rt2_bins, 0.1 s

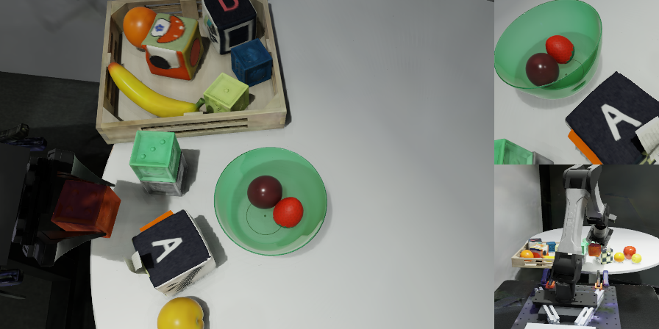R 471 -82 116, 80 3 -60, -19 -93 -30, 55. Camera 645 -240 543, 2 43 -90, 100 -7 -1

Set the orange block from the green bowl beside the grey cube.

0 127 128 123 129 130 128 200
